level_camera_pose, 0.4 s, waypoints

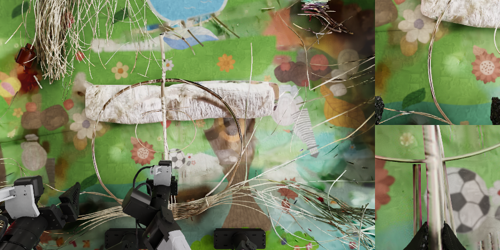R -77 672 -167, 5 86 51, 100 -3 -4, 12. L -325 460 -165, -4 89 46, 100 0 8, 94. Camera 722, 0 100 -1, 100 0 0
R481668208505586551600497496012 L419615209496589546600500508094

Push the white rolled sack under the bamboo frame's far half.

R482669209507583555600495494000
